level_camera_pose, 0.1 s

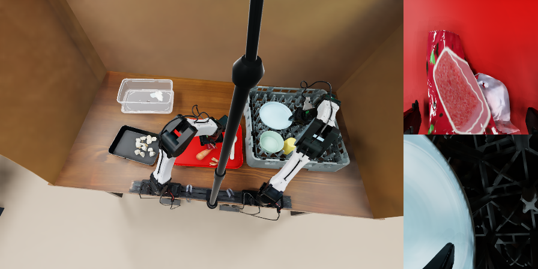R 512 875 556, -31 90 31, 89 39 -25, 25. L 62 969 471, -5 98 22, 98 0 20, 82. Camera 992, 1 88 47, 100 -1 0
R628719389469590531589539475025 L516742368495598522598500520082

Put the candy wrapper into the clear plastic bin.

R629707388472590532590537475026 L515743367496598520598500520039
